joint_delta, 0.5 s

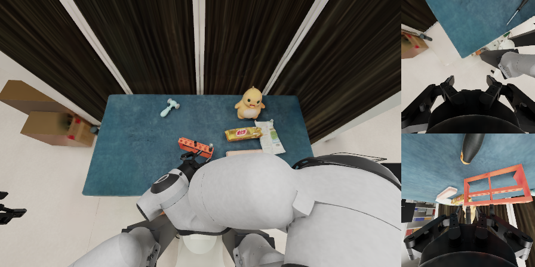R joints 1 22 58 -142 -82 97 -68, 375 -12 128, 69 -55 -47, 63 78 1, 40. L joints 38 -43 21 -150 15 106 31, 153 540 322, -2 -3 -100, -46 -89 3, 85. Camera 188 -11 830, 39 2 -92, 5 -100 0

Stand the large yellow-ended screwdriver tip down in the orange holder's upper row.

R325384601490714759351499 L500500500500500500500501
